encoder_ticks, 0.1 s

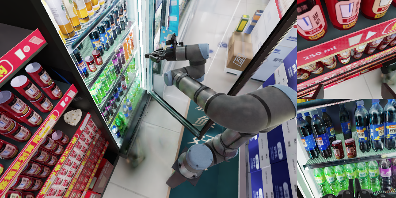R joints -122 -92 -116 -2 143 -15, 513 -530 1351, 87 39 -30, 36 -92 -17, 6. L joints -43 -52 -110 -87 70 42, 368 364 1355, 48 1 -88, 1 -100 0, 88. Camera 76 3 1936, 35 -44 -83, -78 -63 0
662,1002,733,2023,3670,1880,6,1554,1456,791,1062,2844,2525,88

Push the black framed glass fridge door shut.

535,1146,664,1907,3694,1965,1,1554,1456,791,1062,2844,2525,88
